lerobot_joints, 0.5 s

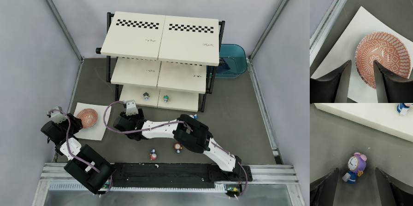R joints 71 134 96 -13 50 40, 282 168 30, 84 13 -52, 19 -98 5, 62. L joints 54 60 19 6 35 4, 235 465 84, 85 21 -48, 37 -89 27, 38. Camera -145 21 958, 49 3 -87, 2 -100 -3
{"right_j1.pos": 70.9, "right_j2.pos": 134.5, "right_j3.pos": 96.2, "right_j4.pos": -13.2, "right_j5.pos": 49.6, "right_j6.pos": 40.1, "right_grip.pos": 73, "left_j1.pos": 53.8, "left_j2.pos": 59.7, "left_j3.pos": 18.8, "left_j4.pos": 6.3, "left_j5.pos": 35.3, "left_j6.pos": 3.5, "left_grip.pos": 45}

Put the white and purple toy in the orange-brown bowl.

{"right_j1.pos": 69.7, "right_j2.pos": 135.6, "right_j3.pos": 95.9, "right_j4.pos": -8.8, "right_j5.pos": 48.8, "right_j6.pos": 39.4, "right_grip.pos": 72, "left_j1.pos": 50.1, "left_j2.pos": 71.3, "left_j3.pos": 13.5, "left_j4.pos": 28.9, "left_j5.pos": 28.8, "left_j6.pos": -1.6, "left_grip.pos": 40}
